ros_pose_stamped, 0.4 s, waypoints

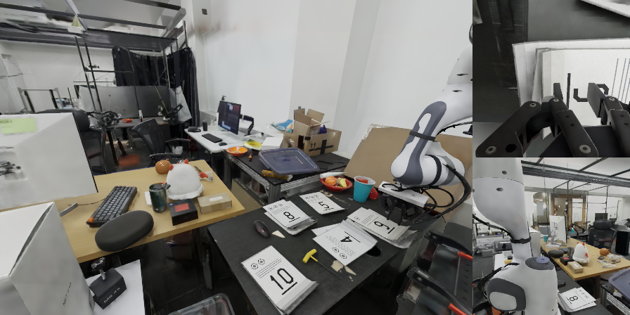R 313 -332 88, 1 -2 -100, 99 -12 1, 35. Camera 241 588 615, 72 -60 -36, -64 -77 0
pose: {position: {x: 0.3130, y: -0.3325, z: 0.0878}, orientation: {x: 0.749, y: 0.663, z: -0.003, w: 0.008}}
gripper: {position: 0.0347}

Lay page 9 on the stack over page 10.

pose: {position: {x: 0.2785, y: -0.3602, z: 0.0941}, orientation: {x: 0.748, y: 0.664, z: 0.000, w: 0.005}}
gripper: {position: 0.0345}
